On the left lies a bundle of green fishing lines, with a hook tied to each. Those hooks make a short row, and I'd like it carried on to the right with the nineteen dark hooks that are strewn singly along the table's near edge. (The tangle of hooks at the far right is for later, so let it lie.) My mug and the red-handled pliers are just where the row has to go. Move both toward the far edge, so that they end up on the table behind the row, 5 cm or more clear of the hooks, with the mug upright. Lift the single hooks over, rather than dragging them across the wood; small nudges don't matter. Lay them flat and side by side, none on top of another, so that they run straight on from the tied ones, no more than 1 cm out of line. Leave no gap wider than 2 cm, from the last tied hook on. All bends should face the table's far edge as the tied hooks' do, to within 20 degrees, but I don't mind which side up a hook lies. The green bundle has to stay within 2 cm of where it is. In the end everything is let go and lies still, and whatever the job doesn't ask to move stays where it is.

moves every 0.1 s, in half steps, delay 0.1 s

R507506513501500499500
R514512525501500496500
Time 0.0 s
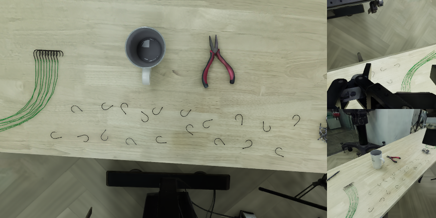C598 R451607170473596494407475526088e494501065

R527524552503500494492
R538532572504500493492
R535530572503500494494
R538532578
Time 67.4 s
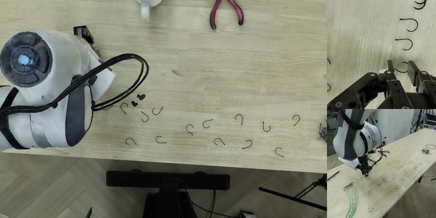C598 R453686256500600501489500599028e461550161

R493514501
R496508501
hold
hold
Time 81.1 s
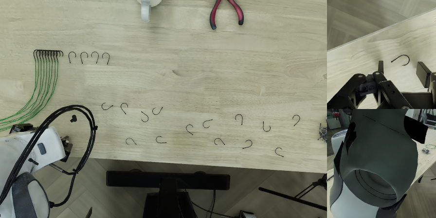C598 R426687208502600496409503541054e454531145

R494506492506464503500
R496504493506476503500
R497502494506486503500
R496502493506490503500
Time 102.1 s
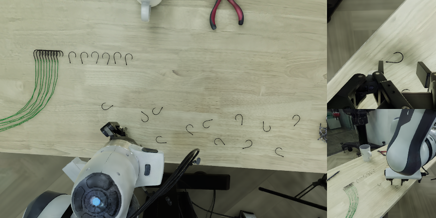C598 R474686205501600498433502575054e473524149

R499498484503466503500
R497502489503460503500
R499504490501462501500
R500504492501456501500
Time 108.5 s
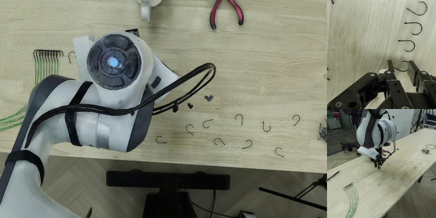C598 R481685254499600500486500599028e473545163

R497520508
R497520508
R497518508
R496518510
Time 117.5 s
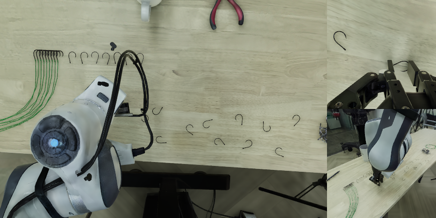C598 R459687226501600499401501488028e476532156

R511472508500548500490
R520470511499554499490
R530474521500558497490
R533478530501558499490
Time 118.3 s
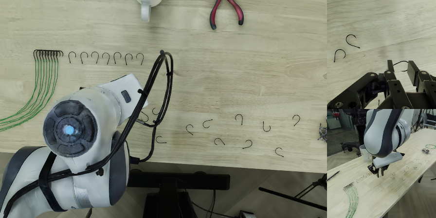C598 R468679234500600499407500538028e477530155

R542512557500560497490
R542518557500558497490
R540520557500558497490
R540522557500558497490
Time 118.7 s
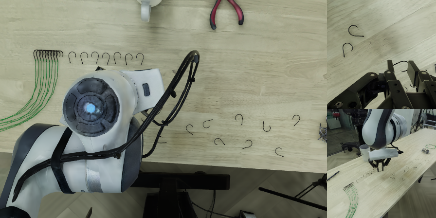C598 R475678241499600498422501562028e478532157

R537522554500558497490
R534522551500558497490
R531522548501558496490
R528522545501558496490
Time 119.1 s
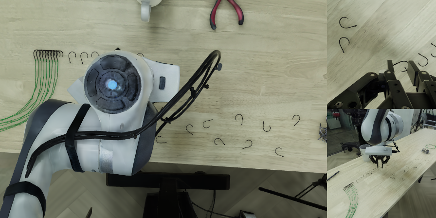C598 R481679247499600498442501581028e478536159

R526524542501558496490
R523524540501558496490
R518528535501558496490
R517530531500558497490
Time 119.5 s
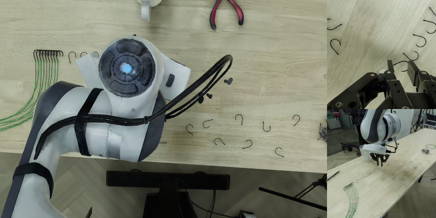C598 R485680252499600498467501594028e477540161

R510526524500542497490
R507528518501544496490
R503530514501548496490
R500530511501554496490
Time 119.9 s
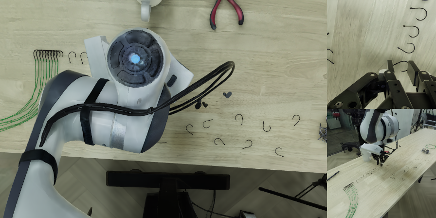C598 R487682254498600498488502599028e476543163

R499528510501556496490
R501526510501558496490
R503524508501560496490
R504522510501544496490
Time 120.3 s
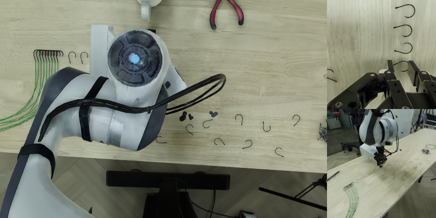C598 R486684254498600499516502599028e473545163

R504520510501526496490
R503518508501514496490
R503516508500510497490
R503514508500508497490
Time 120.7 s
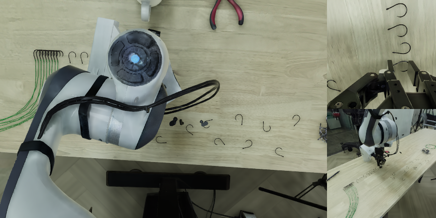C598 R486686254498600499524502597028e472546163

R503514508501506496490
R504512510501506496490
R504514507501506496490
R501512507
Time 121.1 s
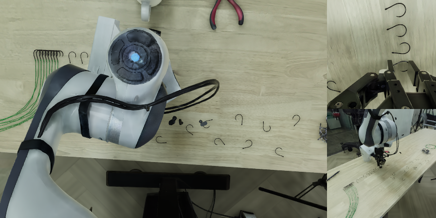C598 R487686254498600498526502597028e472547164

R501510504
R501504504
hold
hold
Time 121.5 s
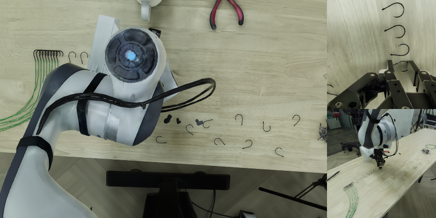C598 R487688255500600499527501596028e471549164

hold
hold
hold
hold
R499498499500500500526
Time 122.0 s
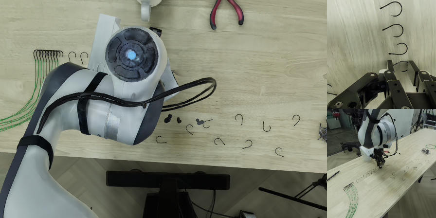C598 R487687255500600499527501596028e471549164

R499498499500500500526
R499484493500500500526
R497468489500500500519
R493462459500486500510
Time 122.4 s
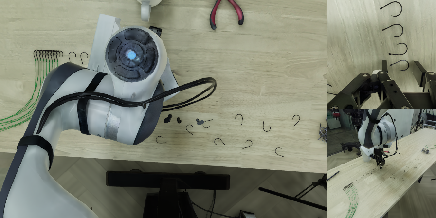C598 R487687255500600499527501596053e470548163

R490460428499472501500
R491466415499468501500
R493472400500464500500
R490478391503462500500
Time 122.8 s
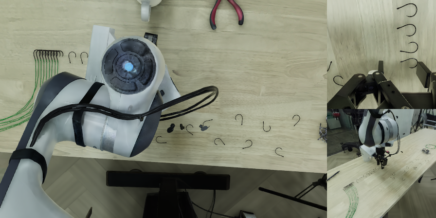C598 R486684248499600498516502599054e470542160

R487482383503460500500
R489482407503468500500
R489484407503464500500
R490484411503460500500
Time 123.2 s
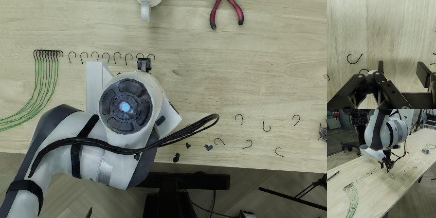C598 R484683236499600498501502600054e470535156

R491488412503460500500
R494494421503458500500
R496496434503460500500
R497498446503462500500
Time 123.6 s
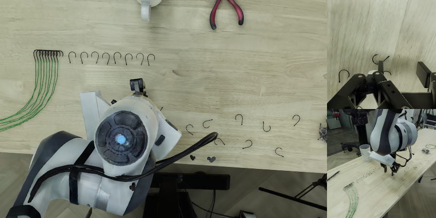C598 R482685225500600497484503599054e471531154

R500496458503468500500
R500500472503466500500
R500502480504464501500
R501504487504462501500
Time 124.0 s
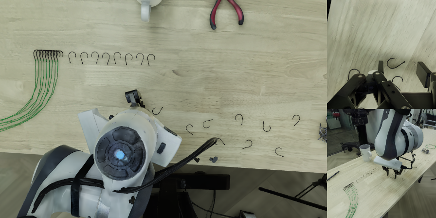C598 R482686221500600497470503595054e472530154

R503504492504468501500
R503504494504476499500
R501504496504484499500
R501504496504488499500
